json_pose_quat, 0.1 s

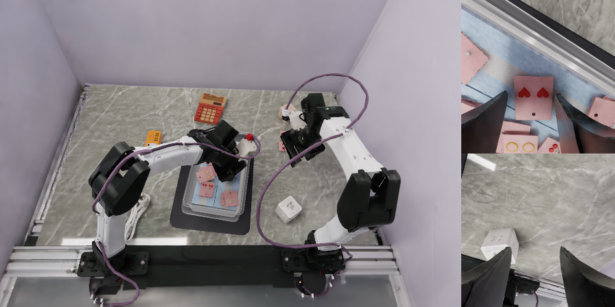R 293 -275 150, 22 11 -97, 44 -90 0, 55. L 289 -46 76, 19 -53 -83, -94 -34 1, 56. Camera -185 21 933, 53 -7 -84, -4 -100 7
{"right": {"position": [0.293, -0.275, 0.150], "rotation": [0.028, -0.968, -0.222, -0.118], "gripper": 0.055}, "left": {"position": [0.289, -0.046, 0.076], "rotation": [0.171, 0.784, -0.546, 0.239], "gripper": 0.056}}

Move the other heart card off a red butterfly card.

{"right": {"rotation": [0.028, -0.968, -0.221, -0.117]}, "left": {"position": [0.303, -0.052, 0.135], "rotation": [0.175, 0.789, -0.503, 0.306], "gripper": 0.055}}
